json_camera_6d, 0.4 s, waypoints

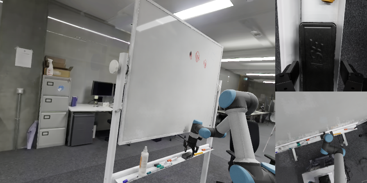R 455 542 1329, -22 97 14, 64 25 -73, 57. Camera 576, 14 -99 -5
{"arm": {"position": [0.455, 0.542, 1.329], "rotation": [0.739, 0.074, 0.670, 0.637, 0.248, -0.730], "gripper": 0.057}}

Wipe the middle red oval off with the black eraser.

{"arm": {"position": [0.451, 0.555, 1.333], "rotation": [0.744, 0.066, 0.665, 0.632, 0.252, -0.733], "gripper": 0.017}}
